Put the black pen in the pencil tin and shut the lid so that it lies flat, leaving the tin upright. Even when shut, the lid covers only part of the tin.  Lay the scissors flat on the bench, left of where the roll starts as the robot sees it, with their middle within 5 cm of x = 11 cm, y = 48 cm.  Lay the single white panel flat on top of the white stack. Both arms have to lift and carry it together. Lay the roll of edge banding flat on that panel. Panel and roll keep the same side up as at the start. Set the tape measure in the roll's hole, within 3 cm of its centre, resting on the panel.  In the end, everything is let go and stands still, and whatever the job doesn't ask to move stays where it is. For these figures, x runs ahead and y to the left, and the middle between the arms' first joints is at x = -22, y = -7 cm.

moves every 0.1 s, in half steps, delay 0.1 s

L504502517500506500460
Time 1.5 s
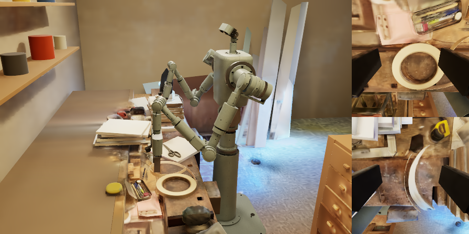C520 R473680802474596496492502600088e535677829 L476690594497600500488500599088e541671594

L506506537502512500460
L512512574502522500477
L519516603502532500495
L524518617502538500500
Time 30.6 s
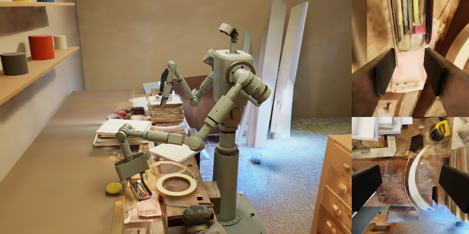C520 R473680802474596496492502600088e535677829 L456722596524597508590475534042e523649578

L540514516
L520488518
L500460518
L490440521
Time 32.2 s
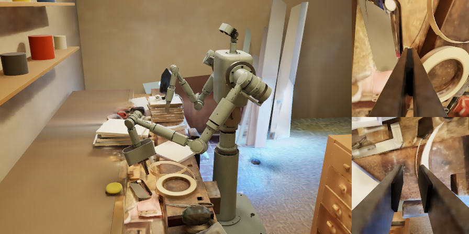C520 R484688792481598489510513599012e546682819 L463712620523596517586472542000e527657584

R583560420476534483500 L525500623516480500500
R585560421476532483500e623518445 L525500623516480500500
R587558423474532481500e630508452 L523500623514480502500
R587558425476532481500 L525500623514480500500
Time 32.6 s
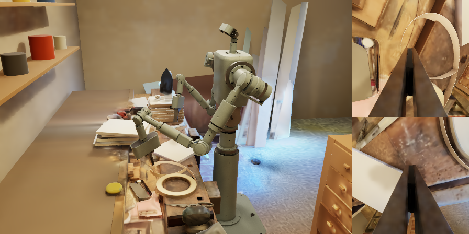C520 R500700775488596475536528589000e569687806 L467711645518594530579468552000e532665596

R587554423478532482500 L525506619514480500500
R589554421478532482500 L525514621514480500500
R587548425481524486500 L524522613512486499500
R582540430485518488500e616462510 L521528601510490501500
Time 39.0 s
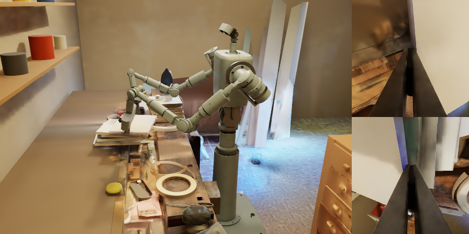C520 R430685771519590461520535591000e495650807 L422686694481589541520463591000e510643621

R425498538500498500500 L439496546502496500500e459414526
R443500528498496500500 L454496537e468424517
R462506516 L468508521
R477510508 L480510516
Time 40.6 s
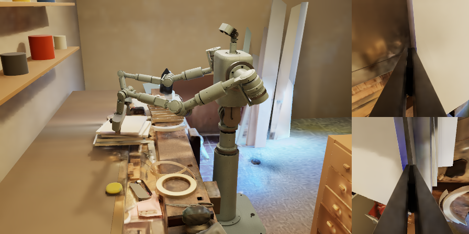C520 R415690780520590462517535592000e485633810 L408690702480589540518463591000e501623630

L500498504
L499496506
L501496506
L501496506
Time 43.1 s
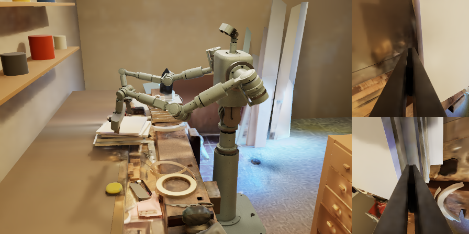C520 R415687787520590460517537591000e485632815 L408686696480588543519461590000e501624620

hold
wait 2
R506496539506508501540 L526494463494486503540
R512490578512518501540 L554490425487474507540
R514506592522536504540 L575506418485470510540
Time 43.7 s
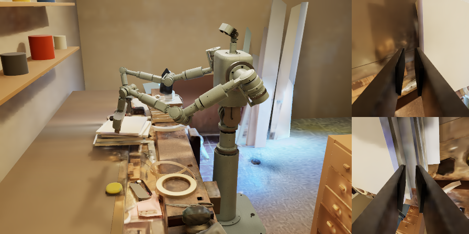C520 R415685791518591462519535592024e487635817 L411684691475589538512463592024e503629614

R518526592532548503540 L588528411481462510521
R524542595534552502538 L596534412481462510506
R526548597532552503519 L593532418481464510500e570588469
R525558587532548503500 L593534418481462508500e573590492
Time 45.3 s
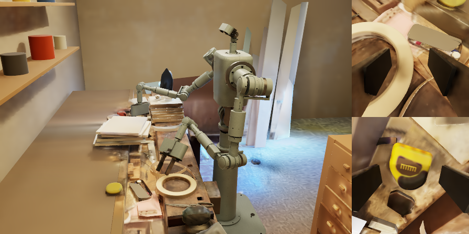C520 R428729832499600500576501565088e515665828 L481714620458574448422500563055e563683595

L510510497
hold
hold
hold
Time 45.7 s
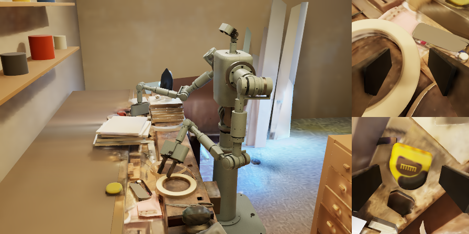C520 R428729832499600500576501565088e515665828 L483716619459574446421501561055e568685597

L498506498
L496514500
L496518500e526510521
L498518498e533512526
L506514501
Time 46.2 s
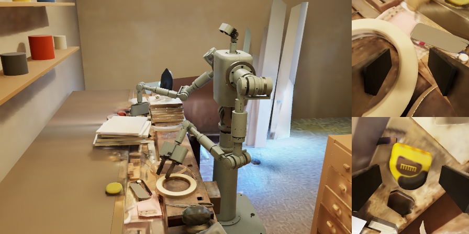C520 R428729832499600500576501565088e515665828 L482718619459573446421500561055e570686599

L504512500
L500516500
L500512500e522506518
L500510500e526508523
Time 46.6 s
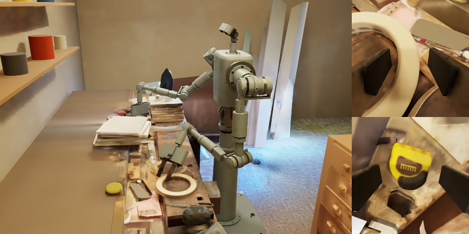C520 R428729832499600500576501565088e515665828 L482721618459573446421500561055e573686601

L504518502
L502512500
hold
hold
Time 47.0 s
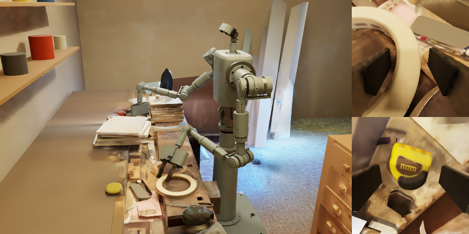C520 R428729832499600500576501565088e515665828 L482723619459574446421501561055e576687603

hold
L500500500500500500460
L500500500500500500460
L500500500500500500461
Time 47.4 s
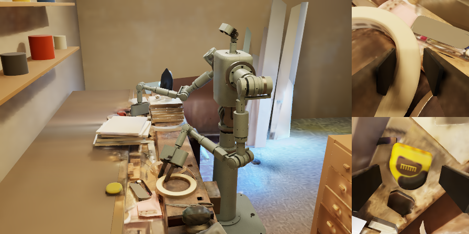C520 R428729832499600500576501565088e515665828 L482723619459574446421501561035e576687603

L500500500500500500470
L500500500500500500474
L500500500500500500474
L500500500500500500474
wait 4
L500486500
L502474500
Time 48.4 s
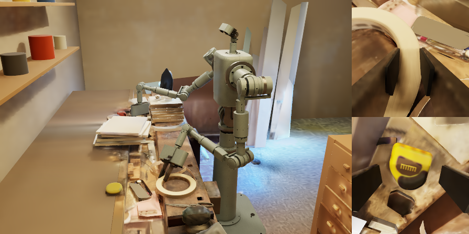C520 R428729832499600500576501565088e515665828 L482723619459574446421500561027e575687604

L489448509
L478424518e467496543
L467424549500522502490e472496535
L462430576500542502490
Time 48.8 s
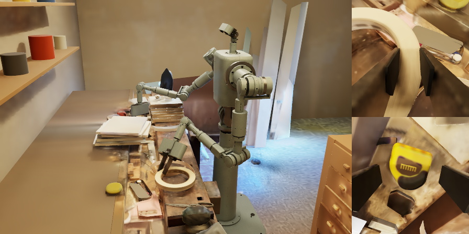C520 R428729832499600500576501565088e515665828 L480711622458574447423501564027e571687608

L457440582500544500490
L451442585500542500490e467492529
L449444583500542502490e472492535
L453446583502542500490
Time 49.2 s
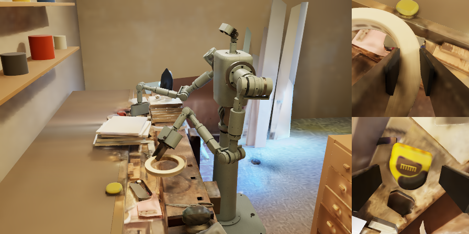C520 R428729832499600500576501565088e515665828 L470699640444574464447501585027e564685612

L453446579500542500490
L451442577500542502490
L455448578500542502490e463486522
L459452580500544502490e469486527
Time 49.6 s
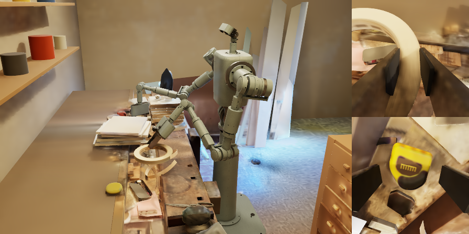C520 R428729832499600500576501565088e515665828 L461689657435575483477501597027e555682614

L467462583500546500490
L469466583500548500490
L471472579500548500490
L471474579500550500490
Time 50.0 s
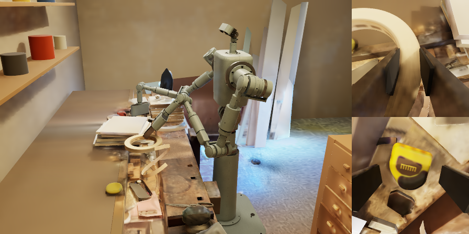C520 R428729832499600500576501565088e515665828 L454682675434575508513501599027e547678616

L470474575500548502490
L468474571500548502490e454472493
L475480568500548500490e454468493
L476480572500548500490
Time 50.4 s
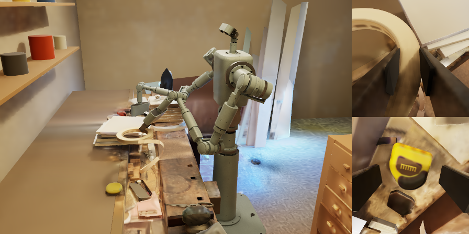C520 R428729832499600500576501565088e515665828 L448678692442575531548501588027e537672614

L474486578500538502490
L473490586500530502490
L480496588498526500490
L482496593500526500490
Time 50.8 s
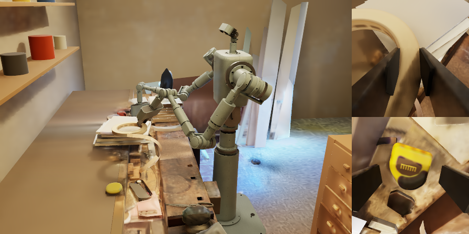C520 R428729832499600500576501565088e515665828 L443676709453576546570500571027e527664617

L482498595500528500490e455452529
L482500593500526500490e453446529
L483500587500526502490
L482498591500526502490
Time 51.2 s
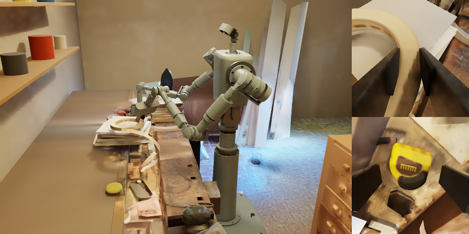C520 R428729832499600500576501565088e515665828 L440677729464576554583500556027e518654624

L483502585500526500490
L481504582500526500490e461426546
L485516561500518500490e470442531
L488530537498510502490
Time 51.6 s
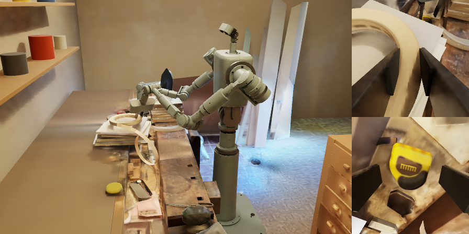C520 R428729832499600500576501565088e515665828 L436678746475575561592499539026e512643634

L494536517
L499534506
L500528502
L500520500
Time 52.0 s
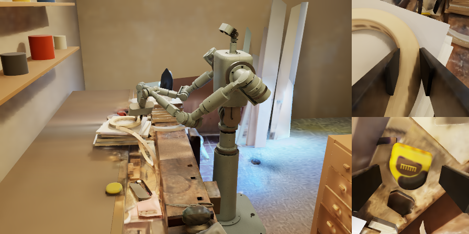C520 R428729832499600500576501565088e515665828 L435685750476576561593500536026e511641637

L500510500e497498492
Le495496491
hold
hold
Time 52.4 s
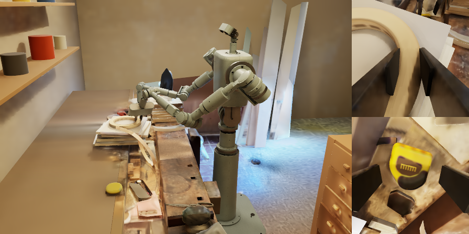C520 R428729832499600500576501565088e515665828 L435686751475575562593501536026e511641636

hold
hold
hold
hold
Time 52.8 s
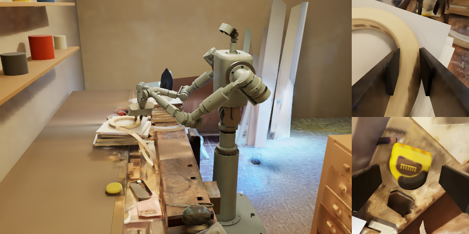C520 R428729832499600500576501565088e515665828 L435686751476575562593501536026e511641636

hold
hold
hold
hold
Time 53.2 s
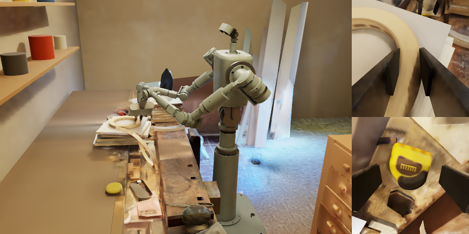C520 R428729832499600500576501565088e515665828 L435686750476575562593501536026e511640636

hold
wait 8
R498506500 L502500500500500500528
R496512500 L502500500500500500528
R496516500 L500494498500498500519
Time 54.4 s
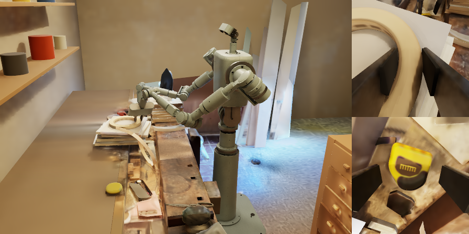C520 R428730832500600499576501565088e515665828 L435686750475575561593501536044e511640636

R498518500 L500486500
R500518500 L500482500
R500518500 L500482500
R502518500 L500480502
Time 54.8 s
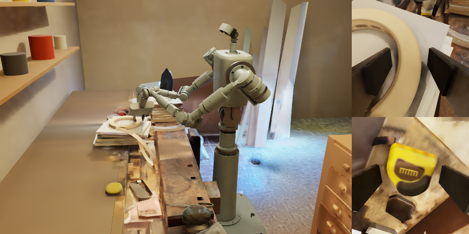C520 R428733832500600499576501565088e515665827 L435684750475575561593501536054e510640636

R502518500 L500482502
R500518500 L500482500
R500516498 L500484500
R502508500 L500490500
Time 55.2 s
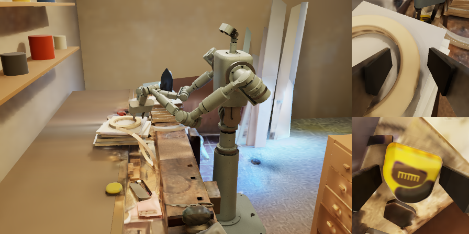C520 R427737832500600499576501565088e515665827 L435681750475576561593501536054e510639636

L500496500e495492493
Le495494493
hold
hold
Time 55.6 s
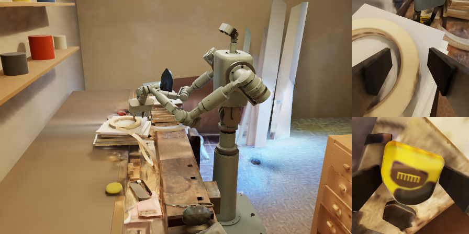C520 R428738832500600499576501565088e515666827 L435680750475575561593501536054e509638635

hold
R500500500500500500460
R498500500500500500460
R500500500500502500460
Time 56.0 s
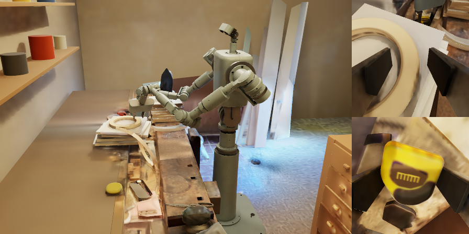C520 R428738832500600499576501565074e515666827 L435680750475575561593501536054e509638635

R500500500500502500460
R500500500500500500460
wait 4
R500482498 L503486494
R498464496 L505472487
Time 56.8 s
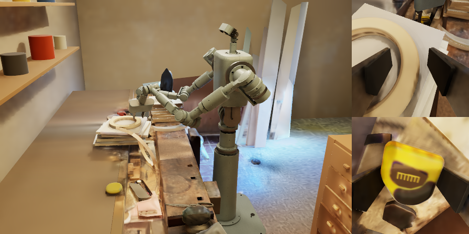C520 R428737832500600499576500565074e515665827 L435679750475575561593501537054e509638634

R495424489 L511462455498498500500
R494390485 L518458424496496498500
R492372479 L521476398494492497500
R495368473500496502490 L524494386492488497500
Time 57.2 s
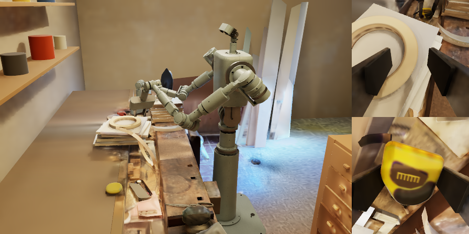C520 R428720828501600499576500565074e512663827 L439671738475577559592501539054e508639625

R495372469500494502490 L527500384492488495500
R500374466500496502490 L527502380492488495500e528542431
R497374453502496502490 L527502378492488497500e533544437
R494378443502494502490 L529502382492488495500
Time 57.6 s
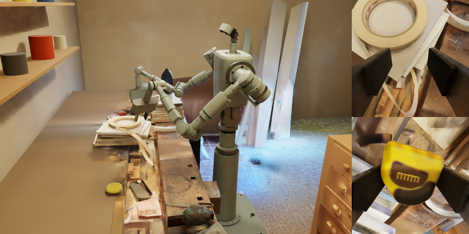C520 R429693822501600499574500567074e504656825 L444671713472581551588501547054e512646609

R489414412500492502490 L527500384492488495500
R484440386500492502490 L525502380492488495500e531524435
R486470370500490502490 L524502386492488497500e533524441
R484488370500492502490 L523502398492490497500
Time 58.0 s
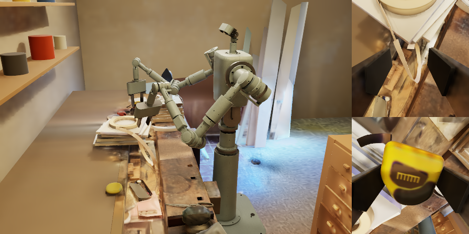C520 R427676802500600500570500571074e496649814 L450671688471585544584500555054e517651595

R484494366498492500490 L516502427494492497500
R485492364498492500490 L509500453498494498500
R482496365500492500490e489470400 L506500481
R480498365500492500490e491464398 L501502494
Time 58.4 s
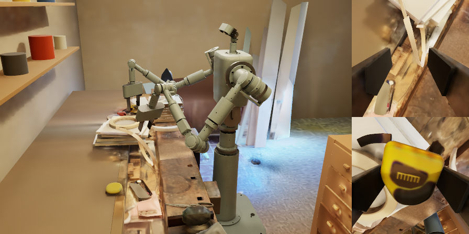C520 R423675774500600499567500575074e492645796 L453671673470587539581501559054e521652586

R480502369500492500490
R475504375
R481502411
R488500444500496500490
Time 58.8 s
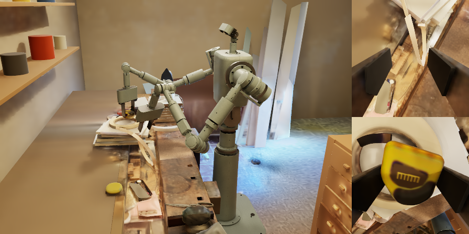C520 R418676747500600499563500577074e490637779 L453671673470587539580501559054e521652586

R495500473
R499498494
hold
hold
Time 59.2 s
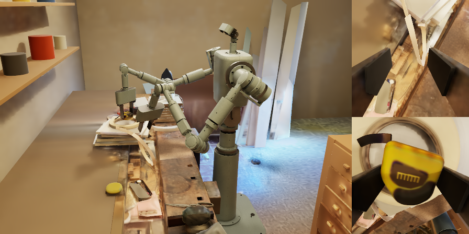C520 R417676743500600499562500578074e490634775 L453671673470587539580501559054e521652586

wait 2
R501514494
R501530488
R503540490
R502542496
R500532500
